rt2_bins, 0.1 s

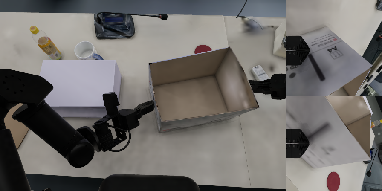R 450 -364 112, 22 77 -60, 84 -47 -28, 0. L 376 -15 102, 55 -60 -58, -22 -77 59, 0. Camera 149 -10 848, 33 4 -94, 2 -100 -3

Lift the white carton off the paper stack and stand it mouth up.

0 129 126 127 128 128 128 255 128 129 127 128 128 128 255
